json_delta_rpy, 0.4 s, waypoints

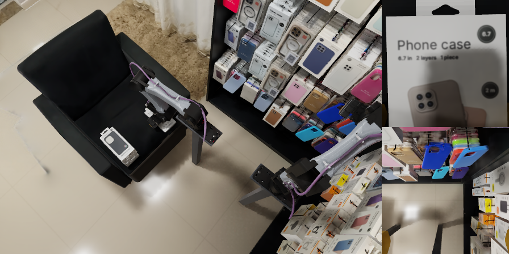R 279 -258 612, 47 -1 -88, 1 -100 2, 93. L -21 482 19, 4 43 -90, 100 -6 2, 92. Camera -346 -40 1473, 26 22 -94, 65 -76 0

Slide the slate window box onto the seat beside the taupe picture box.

{"right": {"position": {"x": 0.0, "y": 0.0, "z": 0.1}}, "left": {"position": {"x": -27.0, "y": 16.2, "z": 78.0}, "rotation": {"roll": 3.4, "pitch": 2.5, "yaw": 0.5}, "grip": 1.00}}
